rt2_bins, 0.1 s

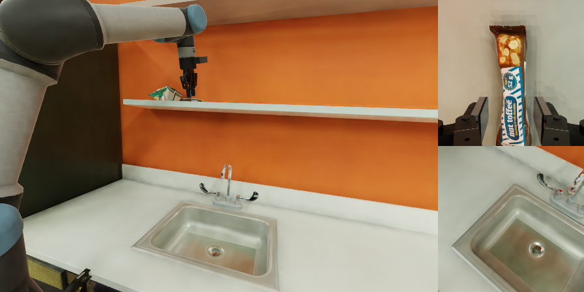R 673 -58 556, 32 2 -95, -95 -1 -32, 38. Camera -128 -468 456, 94 30 -17, 31 -95 5

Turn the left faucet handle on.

0 127 128 131 128 125 128 178
